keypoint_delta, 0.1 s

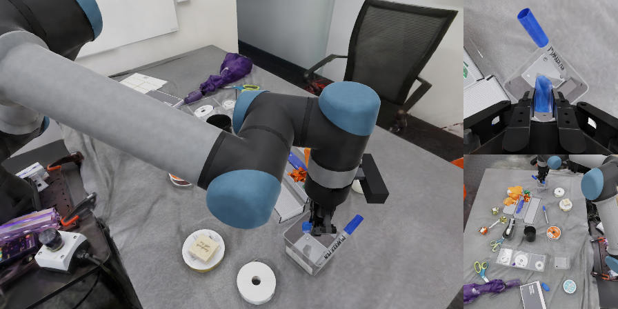R 146 485 306, 0 100 0, -7 0 -100, 19. Camera 604, -4 68 74, 100 6 0

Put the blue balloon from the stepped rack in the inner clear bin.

R500504499497500483500500520
